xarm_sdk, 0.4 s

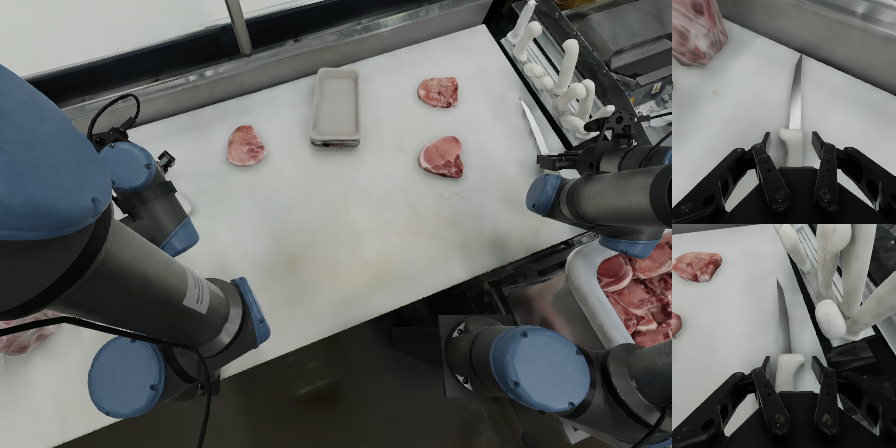R 449 -542 21, 53 7 -84, 14 -99 0, 65. L 393 426 21, 31 37 -87, 77 -63 0, 65. Camera 70 8 749, 28 -2 -96, -2 -100 2
right.set_servo_cartesian([448.9, -542.1, 20.9, 179.9, -32.4, 8.2])
right.set_gripper_position(630)
left.set_servo_cartesian([393.1, 426.0, 21.4, 179.7, -29.0, 50.7])
left.set_gripper_position(630)

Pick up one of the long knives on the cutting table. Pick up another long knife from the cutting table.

right.set_servo_cartesian([449.4, -542.1, 19.5, 180.0, -32.8, 8.1])
right.set_gripper_position(75)
left.set_servo_cartesian([393.0, 425.7, 20.7, 180.1, -28.9, 50.5])
left.set_gripper_position(79)
